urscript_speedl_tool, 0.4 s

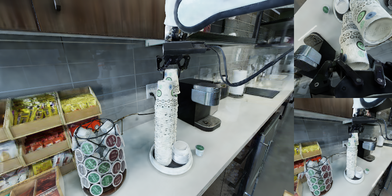R 110 88 575, 0 92 40, -100 0 -2, 68. Camera 526, -1 32 95, 100 5 0

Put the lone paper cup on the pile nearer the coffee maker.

speedl(in_tool([0.012, -0.001, 0.024, 0.00, -0.01, 0.00]), a=5)
rq_move(58)
